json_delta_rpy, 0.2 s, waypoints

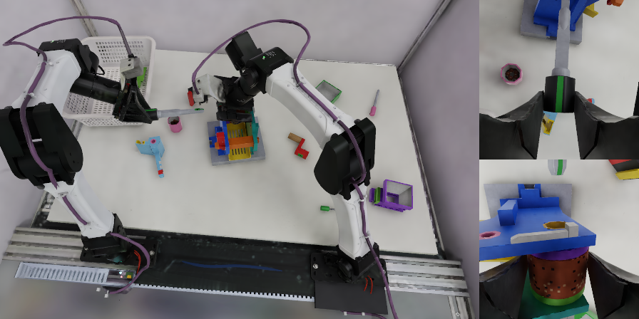R 384 33 159, 13 51 -85, 94 20 26, 68. L 333 256 182, 12 -84 -53, -93 -28 24, 33. Camera -122 -14 829, 46 2 -89, 7 -100 1

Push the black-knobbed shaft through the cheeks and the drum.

{"right": {"position": {"x": 0.2, "y": 0.1, "z": -0.1}, "rotation": {"roll": 0.0, "pitch": 0.1, "yaw": 0.5}, "grip": 0.31}, "left": {"position": {"x": 6.3, "y": -11.3, "z": -19.4}, "rotation": {"roll": -2.1, "pitch": 1.7, "yaw": 0.2}, "grip": 0.00}}
